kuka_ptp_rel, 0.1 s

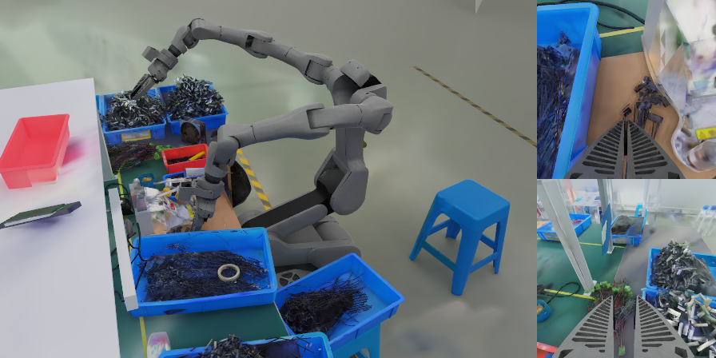R joints 25 -59 -93 -53 72 -54 27, 778 -483 261, 76 13 -64, 17 -99 0, 34. L joints -27 24 134 -56 -140 54 18, 708 220 14, 36 0 -93, -17 -98 -7, 2. Camera 886 1480 1111, -28 -77 -56, -94 34 0

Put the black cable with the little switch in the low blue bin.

R: GRIP(33.5)
L: PTP_REL {A1 -0.33, A2 0.09, A3 -0.04, A4 -0.03, A5 -0.18, A6 0.23, A7 0.10}
L: GRIP(0.0)
